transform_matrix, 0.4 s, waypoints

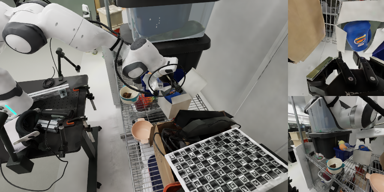R 877 -90 200, 61 0 -79, -21 96 -16, 36. Camera 613 -675 776, 9 69 -72, 99 -13 0
matrix: -0.764 -0.211 0.610 0.877 -0.264 0.965 0.003 -0.090 -0.589 -0.158 -0.793 0.200; gripper: 0.036

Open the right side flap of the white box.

matrix: -0.748 -0.216 0.627 0.911 -0.271 0.963 0.008 -0.093 -0.606 -0.164 -0.779 0.184
